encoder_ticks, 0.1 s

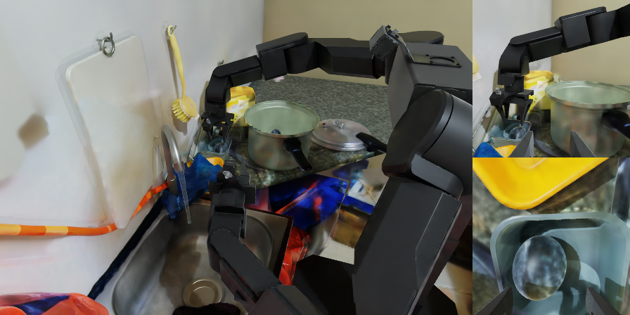R joints -77 32 95 -54 -55 62 51, 534 -243 70, 1 6 -100, 100 -2 1, 50. L joints 22 -42 -37 100 49 -45 11, 359 81 219, 19 -95 25, -98 -19 1, 24. Camera 173 662 656, 25 -78 -57, -95 -31 0
1167,2415,3125,1432,1423,2752,2626,50,2295,1568,1627,3185,2607,1536,2174,24

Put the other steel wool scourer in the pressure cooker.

1179,2415,3125,1436,1428,2748,2619,50,2295,1568,1627,3185,2607,1536,2174,25
